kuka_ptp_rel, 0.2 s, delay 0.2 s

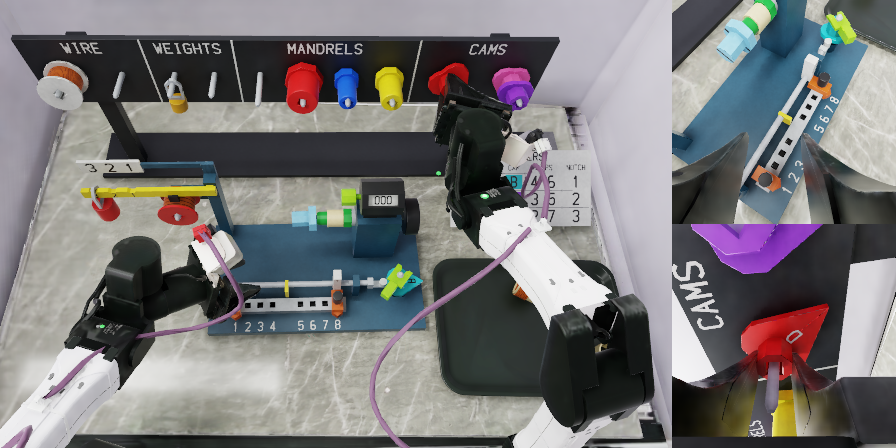R joints 14 103 76 17 28 98, 559 -214 290, 96 -23 -15, -14 10 -99, 30. L joints -16 66 36 4 39 17, 290 117 170, 48 -80 -35, -86 -51 0, 50. Camera -24 5 951, 46 -3 -89, -2 -100 3

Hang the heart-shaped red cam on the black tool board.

R: PTP_REL {A1 -0.05, A2 0.07, A3 0.04, A4 0.06, A5 -0.05, A6 -0.02}
R: GRIP(0.0)
L: GRIP(49.7)
